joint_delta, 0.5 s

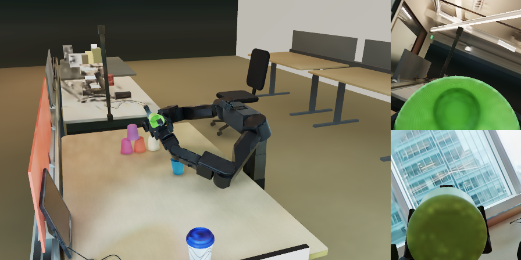R joints -74 39 74 -87 -110 35 -2, 615 -43 268, 22 89 40, 92 -5 -39, 90. L joints 66 -32 -58 85 108 -33 -8, 617 28 291, 18 -87 46, -93 0 37, 76. Torso joints 180. Base. Camera 1050 1739 878, -33 -88 -34, -94 35 0

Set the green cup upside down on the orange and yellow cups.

R500474492521502511491501 L500500503497499500500495 B500500500
